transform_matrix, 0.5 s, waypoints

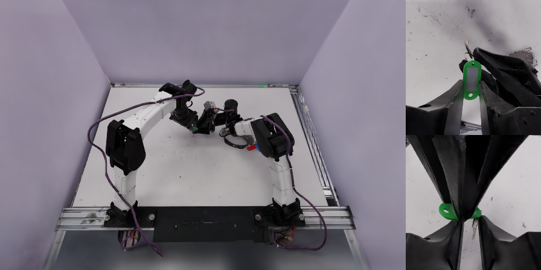R 376 45 105, -23 97 -2, 97 23 -1, 16. L 367 52 134, 17 -10 -98, 81 -55 19, 21. Camera -110 11 854, 52 -1 -86, -1 -100 0
right matrix: 0.007 0.974 -0.226 0.376 0.021 0.226 0.974 0.045 1.000 -0.011 -0.019 0.105; gripper: 0.016
left matrix: 0.561 0.811 0.167 0.367 0.828 -0.552 -0.101 0.052 0.010 0.195 -0.981 0.134; gripper: 0.021

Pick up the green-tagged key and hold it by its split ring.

right matrix: -0.002 0.978 -0.208 0.379 0.024 0.208 0.978 0.043 1.000 -0.004 -0.024 0.108
left matrix: 0.564 0.810 0.159 0.365 0.825 -0.556 -0.097 0.053 0.010 0.186 -0.982 0.134; gripper: 0.000
